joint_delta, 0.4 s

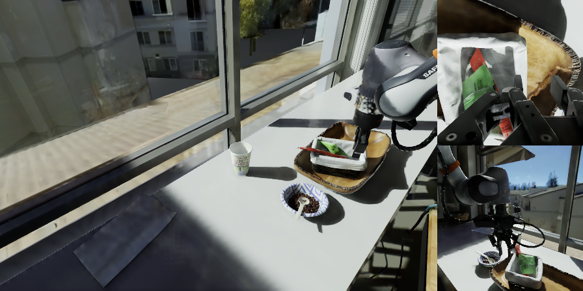R joints -8 -9 -25 -154 -18 149 -29, 357 -235 163, 2 -12 -99, -19 97 -12, 38. Camera 317 548 661, 51 -65 -56, -81 -58 -6

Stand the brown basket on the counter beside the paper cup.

R500506495507501508491501
